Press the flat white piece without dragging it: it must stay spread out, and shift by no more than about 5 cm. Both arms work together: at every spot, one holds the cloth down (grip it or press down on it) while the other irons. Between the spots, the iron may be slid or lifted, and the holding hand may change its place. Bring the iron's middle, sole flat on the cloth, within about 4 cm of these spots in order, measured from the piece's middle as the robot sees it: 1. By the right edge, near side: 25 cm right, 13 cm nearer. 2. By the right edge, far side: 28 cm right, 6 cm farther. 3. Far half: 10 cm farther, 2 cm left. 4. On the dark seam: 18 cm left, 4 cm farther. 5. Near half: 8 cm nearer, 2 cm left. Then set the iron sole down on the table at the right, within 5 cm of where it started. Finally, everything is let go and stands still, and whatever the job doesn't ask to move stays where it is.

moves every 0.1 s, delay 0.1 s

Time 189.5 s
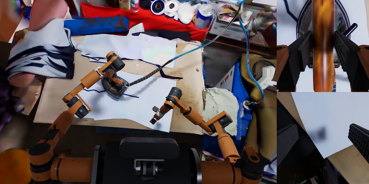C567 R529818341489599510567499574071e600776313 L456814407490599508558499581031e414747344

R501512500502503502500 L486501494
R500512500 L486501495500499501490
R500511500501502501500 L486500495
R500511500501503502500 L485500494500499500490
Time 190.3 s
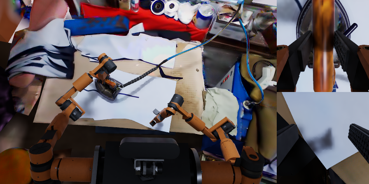C567 R529828341486598516572499569071e606781305 L445814403490599508554499584031e404751341

R500512500501502502500 L485500494
R500511500502502501500 L485501494
R500512500502502501500 L486502494499499501490
R500513500501503502500 L486504494
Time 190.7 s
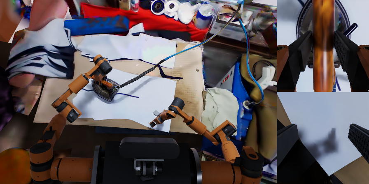C567 R529833341484597519574499567071e608783301 L439814402490599508552499586031e399752339

R501513500501503502500 L485505495500500501490
R501513500502503502500 L485505495500499500490
R500513500502502502500 L485505494
R500513500501502502500 L486504494499500501490
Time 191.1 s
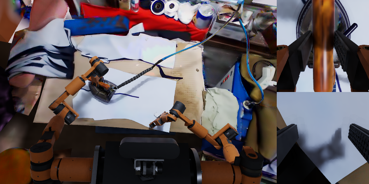C567 R529839341482596522577500564071e611785296 L434816400490599508549498587031e395754337

R500513500501503502500 L486504494
R500509499 L489503496
R500509499 L494507497
R500512500 L497512498
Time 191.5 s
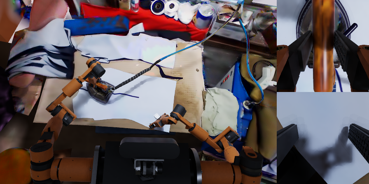C567 R529843341480595524579501562071e613787292 L431817399490599508547498588031e392756335

R501510501 L498511499
R500506501 L497509499
R500504500 L497506499
L497505499
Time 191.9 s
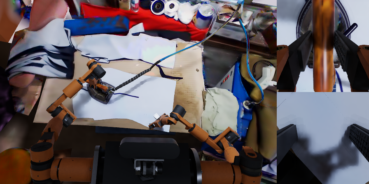C567 R528846342480595524579501561074e613787291 L431820399490599508547498588031e392757334

L497503499
Re497502496 L498501499
Re497502496 L498501499
L497501499
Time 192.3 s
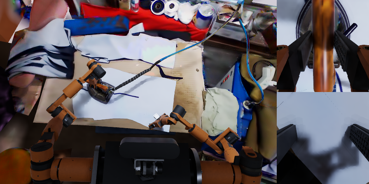C567 R528846342480595525579501561074e612788290 L431821399490599508547497588031e392757334

L497495499
L498489500
L498487499
L502489496500500501490
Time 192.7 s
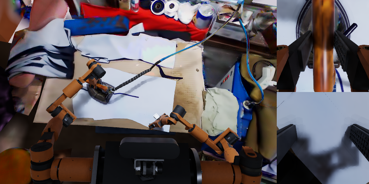C567 R528846342480595525579501561074e612788290 L431819398490599507547498588031e392757334

L506492493
L507494491499500500490
L507494491
L508494492499499501490
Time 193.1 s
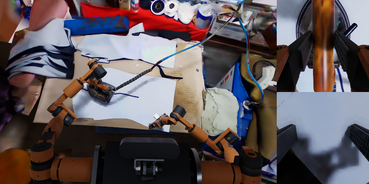C567 R528846342480595525579501561074e612788290 L433815396490599507546499589031e393757335

L507495494
L507498492
L508499491500500500490
L509500491
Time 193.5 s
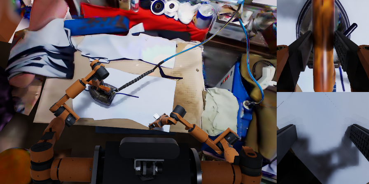C567 R528846342480595525579501561074e612788290 L437814392489599506544499590031e396757335

L510501491500500501490
L510500491500499501490
L510500491
L510500491499500500490
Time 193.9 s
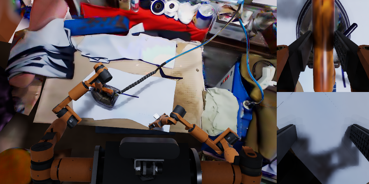C567 R528846342480595525579501561074e612788290 L441814388489599506542499591031e399759334

L509501491
L510501491500499500490
L510500491
L510500491499500501490
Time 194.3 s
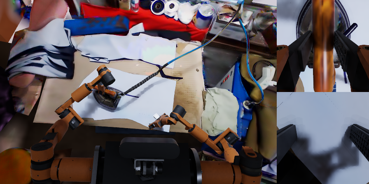C567 R528846342480595525579501561074e612788290 L446814385489599506540499591031e402761333

L510500491499499501490
L510500491
L510500491
L510501490500499500490
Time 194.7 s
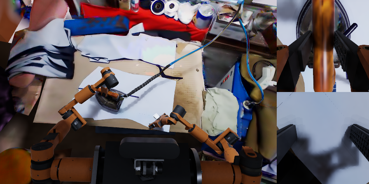C567 R528846342480595525579501561074e612788290 L450814381488599505539500592031e405763332

L510500491
L510500491
L510500491500499500490
L510500491
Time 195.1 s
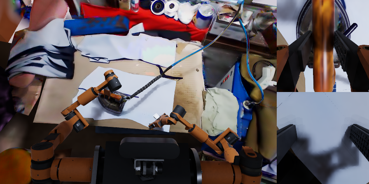C567 R528846342479595525579501561074e612788290 L454814377488599506537499593031e409764331

L511500491499499501490
L511500491e515506495
L511500491500499500490e514508493
L511501490
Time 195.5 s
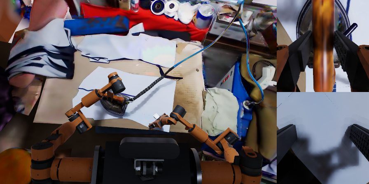C567 R528846342479595525579501561074e612788290 L459814373487599505535500594031e414766330

L511500491
L510502492500499500490
L510505492500498500490
L510506491499498500490
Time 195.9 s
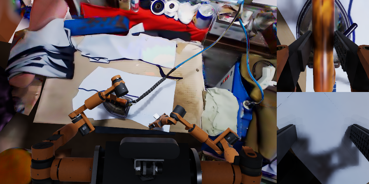C567 R528846342479595525579501561074e612788290 L463814370488599505534499594031e418768327

L510506491499498500490
L509506492
L505504495
L501507498e504506493
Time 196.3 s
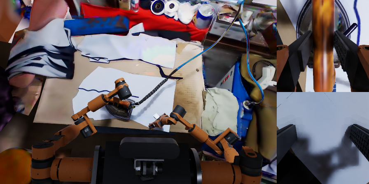C567 R528846342479595525579501561074e612788290 L467817367488599504531500595031e421770325

L500512499e502507492
L500511498
L499508499
L499506499
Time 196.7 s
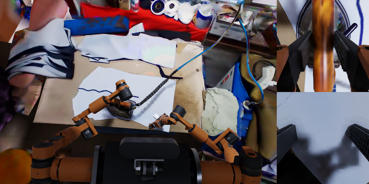C567 R528846342479595525579501561074e612788290 L468820366488599504531500595031e421772323

L499505499
L500503500
hold
R501494500 L499501500500500500540
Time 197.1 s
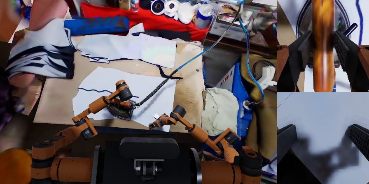C567 R528846342479595525579501561074e612788290 L468821367488599505531499595031e421772323

R501488500 L499500499500500500540
R501487500 L499500499500500500539
R499486500 L501500500500500500521
R499486500501498501500 L501494500500500500506
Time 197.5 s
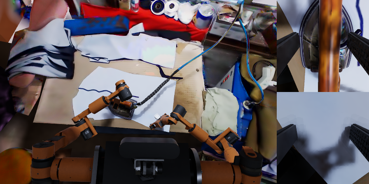C567 R530844341481595524579500561073e612787291 L467821367487599505531499595069e421772323

R500486500502497502500 L501488499
R499486499502496502500 L500486499
R500487499501496502500 L500486500
R500486500501496503500 L500486500
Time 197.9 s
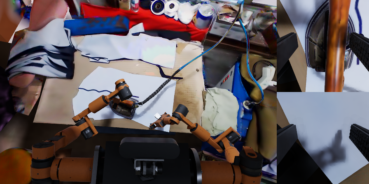C567 R528837340477594525576501565073e614787292 L467817366487599504531500595072e422771324

R500486500502496502500 L500486500
R500487500502497502500 L500486500
R500487499501497503500 L500486500
R501487499501496502500 L495489500500501500500
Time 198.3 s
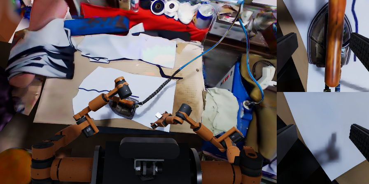C567 R528831340472593526572502569073e617786293 L466811366487599504531500595072e423769326

R500486500502496502500 L490492500500504500500
R500486500502496502500 L488493500500505500500
R500486500502496502500 L488493500500504500500
R500486500501497503500e503500498 L488493500500504500500
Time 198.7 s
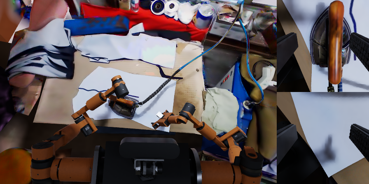C567 R528825340468591526567503574073e620784294 L463807366487599505536500593072e420768327

R500487499501497503500e503500497 L488494500500505499500
R500486500502496502500 L488494500500505499500
R500486500502496502500 L488493500499504500500
R499487499501496503500 L488493500499504500500
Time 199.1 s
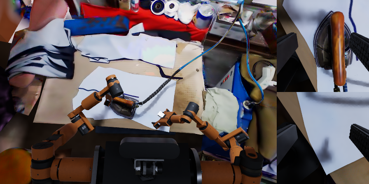C567 R528819339463589526563503578073e621784294 L458804367489599506543500590072e415768328

R499487500501496502500 L488493500500504500500
R499486500502497502500 L487493500500505500500
R498486500502496503500 L488493500500505500500
R498486501501496502500 L488494500500504500500
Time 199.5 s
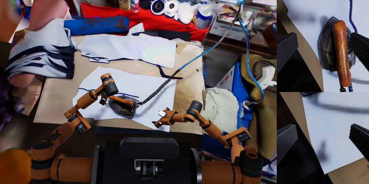C567 R528813339458587526558504581073e623782296 L453801367489599506550500587072e411766329

R498486501501497502500e498500500 L488494500500504500500
R498486500502496503500e499501498 L487493500500505500500
R499487500502496503500 L488493500500505499500
R499492501 L493496500
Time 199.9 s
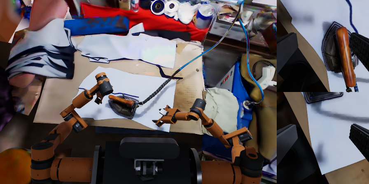C567 R527807340454585526553503585073e624782297 L447799367490599507556500583072e406765330

R498492501501498501500 L493495500500502500500
R497488501501497502500 L491492500500504500500
R497486501501497502500 L489491500500504500500
R496486501502496502500 L489492500500504500500
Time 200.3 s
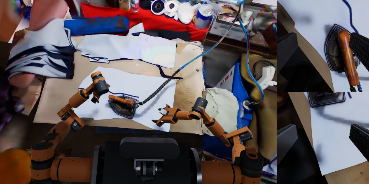C567 R526803340450583525549504587073e624781298 L444796367491599507560500580072e403764331

R496486501502496503500e497500500 L489492500500505500500
R496487501501496503500e496501500 L489491500499505500500
R496486501501496503500 L489491500499504500500
R496486500502496502500 L489491500500504500500
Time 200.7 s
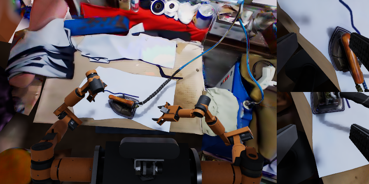C567 R525797340446580524544503590073e624780299 L439792367491599507566501575072e399762332

R498492501 L494495500
hold
hold
hold
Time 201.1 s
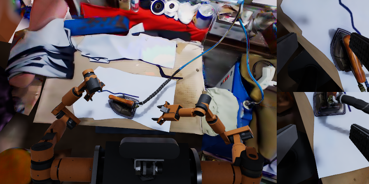C567 R524794341444580524542502591073e623779301 L437791368491599507568500573072e397761332

R496500503e497500501
R484500511499500502500e489499507
R469500520498500503500e478497514
R457502526498499502500e466495520
R448504530498498501500e458491524
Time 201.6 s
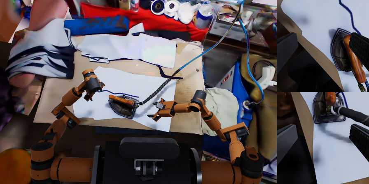C567 R515795347442579522541505591073e617778305 L437791368491599507568500573072e397761332

R442505530e454488525
R441509529500498499500e452485523
R444511526501497497500e452483521
R450512521502498496500e456482517
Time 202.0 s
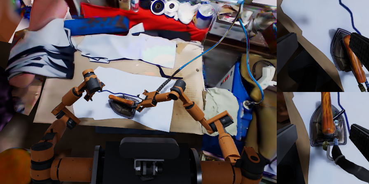C567 R492798361442579519539506592073e599773315 L437791368491599507568500573072e397761332

R457510516502498496500e462483513
R470509513502498496500e471486509
R483506507502499498500e483492504
R493501502e494497501
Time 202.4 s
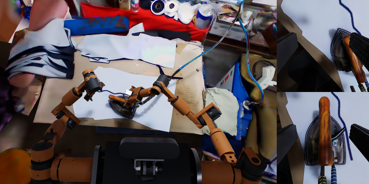C567 R476802368446582520536501593073e584767321 L437791368491599507568500573072e397761332

hold
hold
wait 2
R499506501500500501500
R498512502501499503500
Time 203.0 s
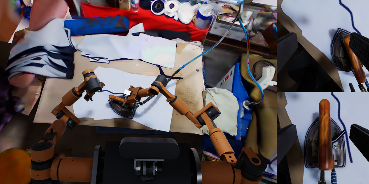C567 R475803369446581521536500593073e584767321 L437791368491599507568500573072e397761332

R497513503501499504500
R498514502501500504500
R498513502501500504500
R498514502501499503500
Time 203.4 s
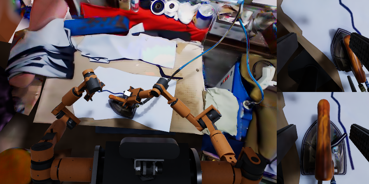C567 R473808370441578522535500594073e586771317 L437791368491599507568500573072e397761332

R497514502501499503500
R497513502501500504500
R498513501500500503489
R500514501500500500489
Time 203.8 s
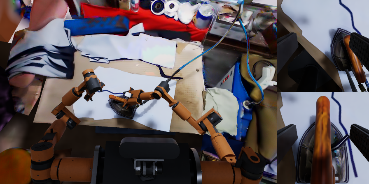C567 R472813371437574523534500594072e588774314 L437791368491599507568500573072e397761332

R500514501500500500492
R499511500
R500505500500500500460
R500500500500500500460
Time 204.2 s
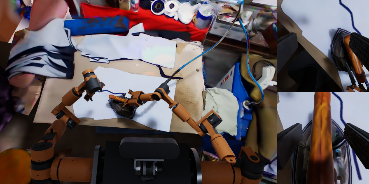C567 R472819371437574523534500594056e588776312 L437791368491599507568500573072e397761332

R499500500500500500460
R499500499499500500469
R500500500500500500470
R500500501500500500470
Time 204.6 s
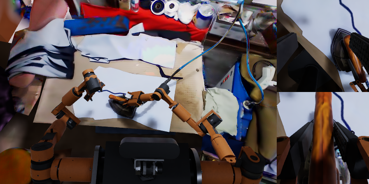C567 R472819371437574522534501594031e588776312 L437791368491599507568500573072e397761332

R500500500500500500470
R500494500
R500488500
R500486500
R500486500
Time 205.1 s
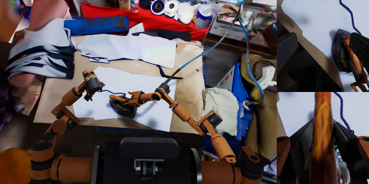C567 R474818371438575522534500594031e588775313 L437791368491599507568500573072e397761332

R499485500
R497483500
R497482501
R497483500
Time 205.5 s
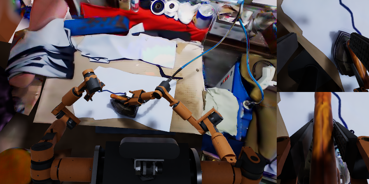C567 R475814371440577522535500594031e588774314 L437791368491599507568500573072e397761332

R497489500
R497494500
R497496500
R497497500
